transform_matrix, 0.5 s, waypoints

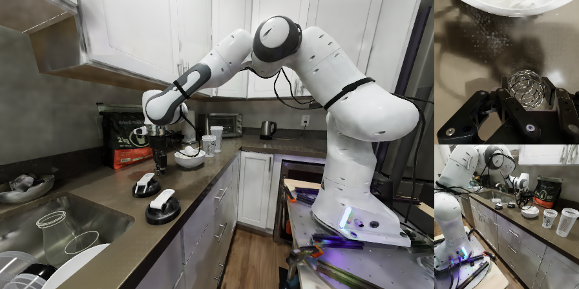R 693 78 21, 0 0 -100, -87 50 0, 51. Camera 236 522 284, 36 -90 -23, -93 -37 1
matrix: -0.497 -0.868 0.001 0.693 -0.868 0.496 -0.003 0.078 0.003 -0.002 -1.000 0.021; gripper: 0.051

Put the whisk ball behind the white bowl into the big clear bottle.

matrix: -0.577 -0.816 -0.006 0.667 -0.816 0.577 -0.005 0.051 0.008 0.002 -1.000 0.102; gripper: 0.040
